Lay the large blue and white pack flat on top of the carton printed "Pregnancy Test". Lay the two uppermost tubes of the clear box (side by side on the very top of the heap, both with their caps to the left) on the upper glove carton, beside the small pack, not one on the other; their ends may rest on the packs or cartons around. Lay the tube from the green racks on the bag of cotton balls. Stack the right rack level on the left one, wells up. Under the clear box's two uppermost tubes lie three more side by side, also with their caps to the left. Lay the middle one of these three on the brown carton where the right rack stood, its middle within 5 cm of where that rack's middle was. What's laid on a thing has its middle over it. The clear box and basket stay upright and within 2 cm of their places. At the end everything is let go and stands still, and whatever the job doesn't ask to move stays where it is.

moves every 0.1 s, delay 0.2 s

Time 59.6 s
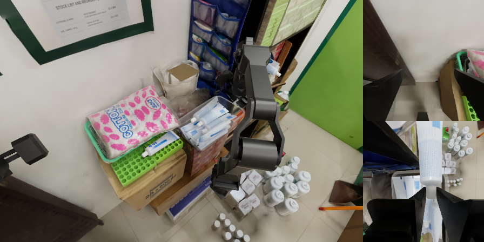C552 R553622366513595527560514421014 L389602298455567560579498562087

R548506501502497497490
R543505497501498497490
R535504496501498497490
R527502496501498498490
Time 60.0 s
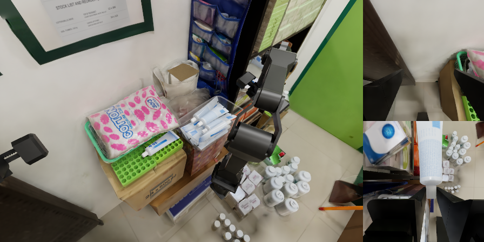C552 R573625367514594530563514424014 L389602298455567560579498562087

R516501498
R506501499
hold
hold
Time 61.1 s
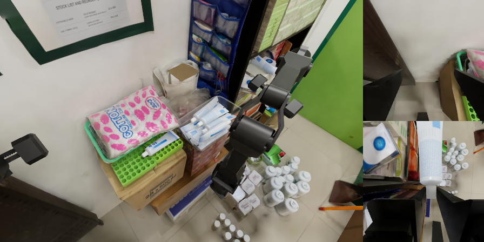C552 R583626367516593532567514427014 L389602298455567560579498562087

R510495520500484495490
R512495523500481494490
R515496526500479493490
R516496529500477492490
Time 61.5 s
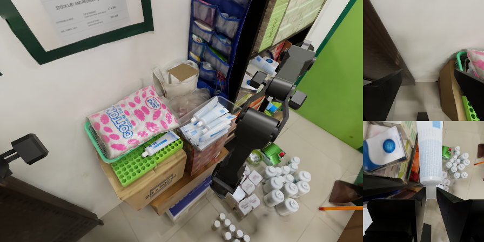C552 R587624374514593534581509442014 L389602298455567560579498562087

R516497530500476491490
R516499531501475491490
R517499532501474490490
R517501532501474489490
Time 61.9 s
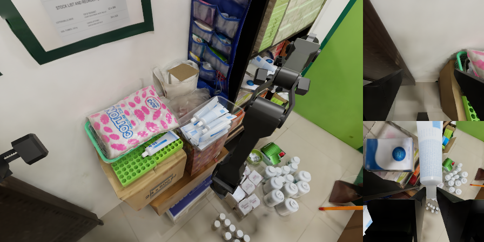C552 R593623386512591539596500470014 L389602298455567560579498562087

R518503531501474489490
R517505530501474489490
R516505529502475489490
R514507527502477489490
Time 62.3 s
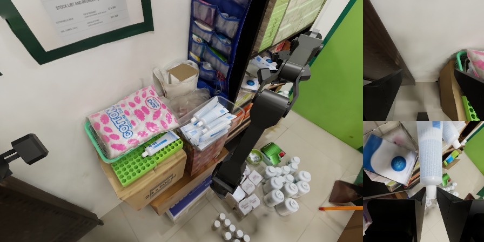C552 R600625399508589544599487507014 L389602298455567560579498562087

R514507525502478489490
R513508524502479489490
R511508521502481490490
R509508517502484491490
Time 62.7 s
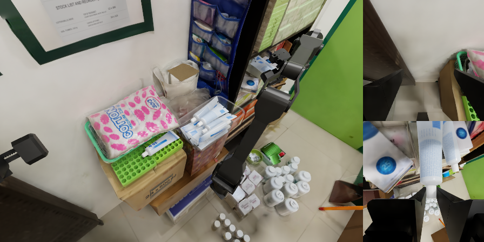C552 R606628410506587549589473537014 L389602298455567560579498562087

R508507514502486492490
R506507511501488494490
R504504509501492495490
R502503505501496497490
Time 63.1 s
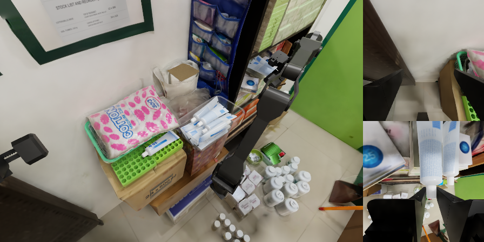C552 R609631416504585553575463555014 L389602298455567560579498562087

R501501502
hold
hold
hold
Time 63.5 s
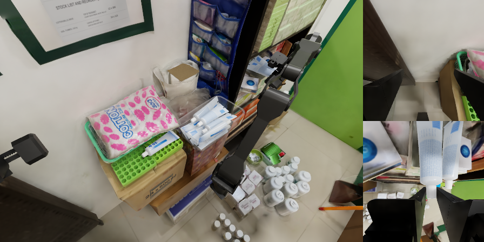C552 R610633418504584554570460558014 L389602298455567560579498562087

hold
R499505503
R498510505
R497513507
R497514506
R498510505
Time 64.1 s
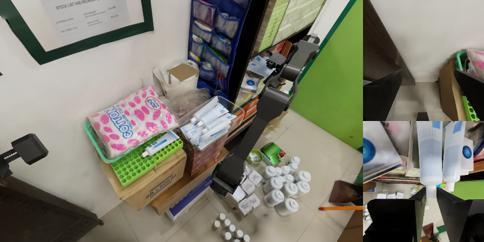C552 R610635419503584554570459559014 L389602298455567560579498562087

R500506502499500501517
R500502501499500500517
R500502500499500500516
R500502499
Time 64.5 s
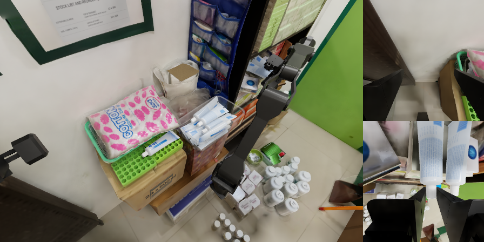C552 R609638421503584554570459559023 L389602298455567560579498562087

hold
hold
hold
hold
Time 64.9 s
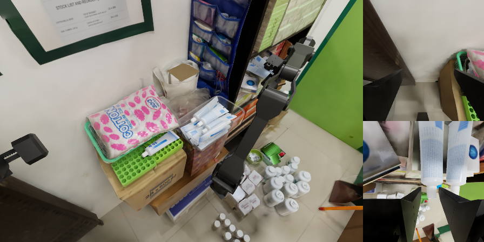C552 R609638421503584554570460559029 L389602298455567560579498562087

R500496496
R500491492
R500488490
R501487490
R501488491
R500488491
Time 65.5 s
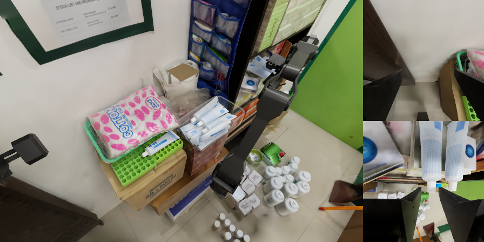C552 R609635418503584554570460559029 L389602298455567560579498562087

R499488491
R500487490
R501493494
R500497499
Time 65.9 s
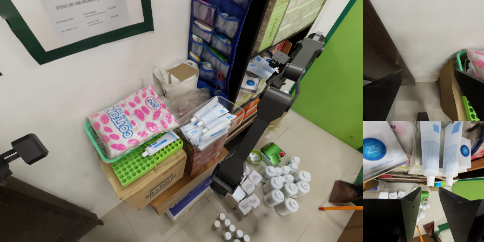C552 R610630414503584554570460559029 L389602298455567560579498562087

hold
hold
hold
hold
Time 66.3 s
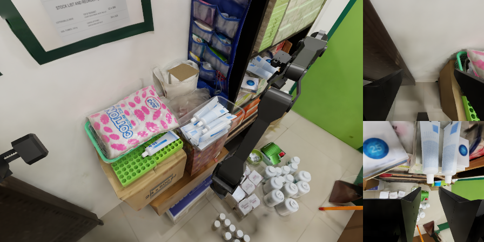C552 R610629413503584554570460559029 L389602298455567560579498562087

L503501502499502501500
L509504507498505502500
L518509514495511505500
L529513520493516508500
L539517524491521510500
L547521526490525512500
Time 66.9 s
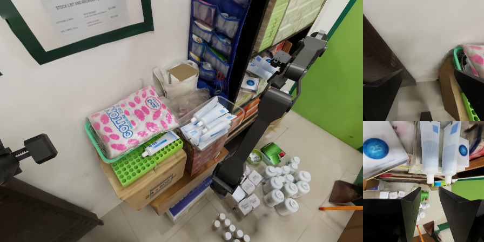C552 R610629413503584554570460559029 L394604301458567561585504553087

L555523525490529514500
L561525522490531516500
L565525517490533518500
L567524511492533519500
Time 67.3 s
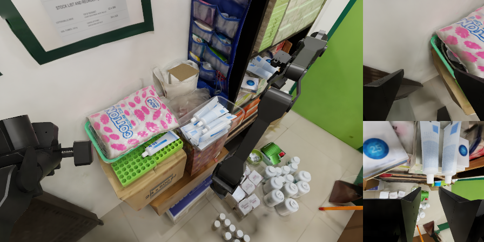C552 R610629413503584554570460559029 L414613311470570565595525517087

L567524506493533519500
L565524500494532519500
L560522495496530518500
L554520491497528517500
